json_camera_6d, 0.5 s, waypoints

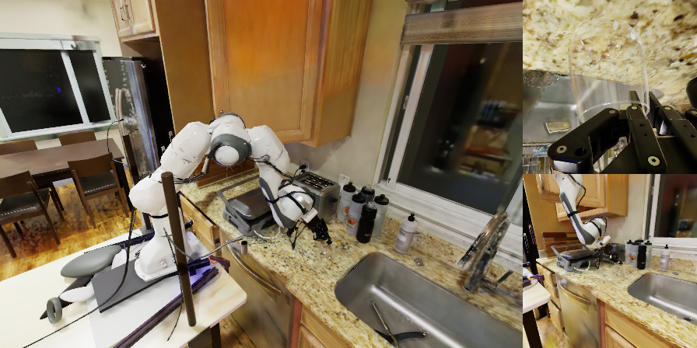R 309 303 1103, 66 73 17, 37 -51 78, 9. Camera 1089, 0 -90 -44
{"arm": {"position": [0.309, 0.303, 1.103], "rotation": [-0.657, 0.450, 0.605, 0.366, -0.512, 0.777], "gripper": 0.009}}

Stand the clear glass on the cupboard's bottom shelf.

{"arm": {"position": [0.307, 0.131, 1.018], "rotation": [-0.663, 0.441, 0.605, 0.368, -0.511, 0.777], "gripper": 0.000}}
